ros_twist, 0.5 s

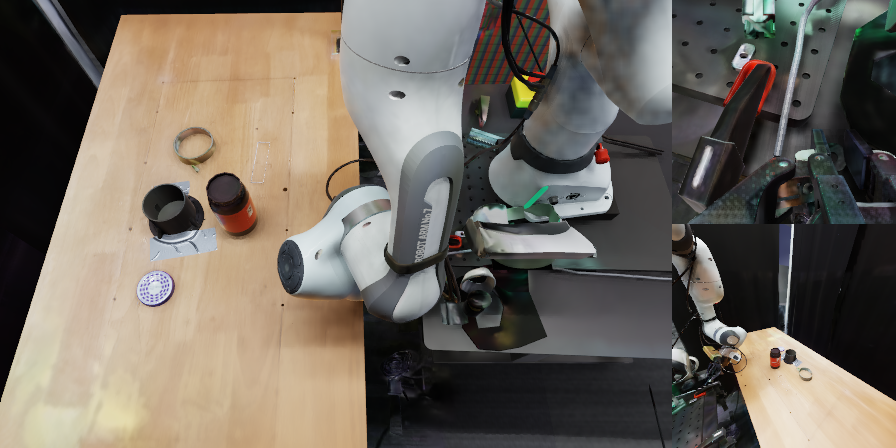R 164 196 -3, -70 -25 -66, -34 94 0, 19. Camera 323 466 747, 4 -44 -90, -100 -7 -1

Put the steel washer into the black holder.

twist: {linear: {x: 0.026, y: 0.009, z: 0.056}, angular: {x: 0.01, y: 0.01, z: 0.00}}
gripper: {position: 0.000}
